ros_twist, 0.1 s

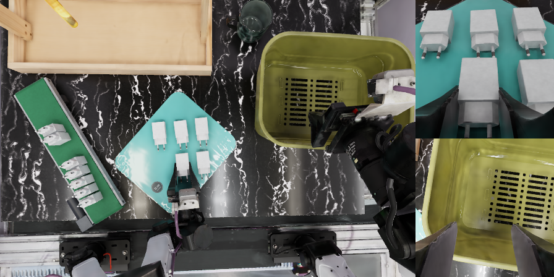R 363 -254 281, 78 6 -62, 8 -100 0, 57. L 241 49 21, 99 8 -9, 7 -100 -2, 36. Camera 313 0 741, 1 -4 -100, -2 -100 4

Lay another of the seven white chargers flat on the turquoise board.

right_twist: {linear: {x: 0.000, y: 0.000, z: 0.000}, angular: {x: 0.00, y: 0.00, z: 0.00}}
right_gripper: {position: 0.056}
left_twist: {linear: {x: 0.000, y: 0.000, z: 0.000}, angular: {x: 0.00, y: 0.00, z: 0.00}}
left_gripper: {position: 0.025}
